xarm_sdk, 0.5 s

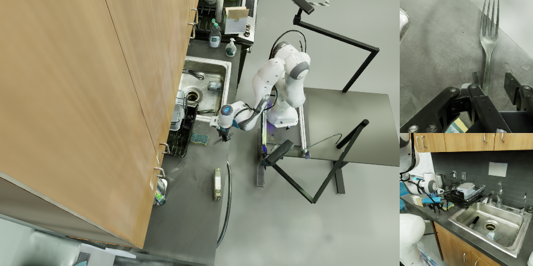R 387 229 157, -1 -1 -100, -54 84 0, 37. Camera 508 1063 1856, 1 -45 -89, -100 -4 1
arm.set_servo_cartesian([387.3, 229.1, 156.8, -179.9, -0.4, -147.4])
arm.set_gripper_position(348)

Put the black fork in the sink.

arm.set_servo_cartesian([384.1, 225.9, 138.1, -179.9, -0.4, -146.6])
arm.set_gripper_position(346)
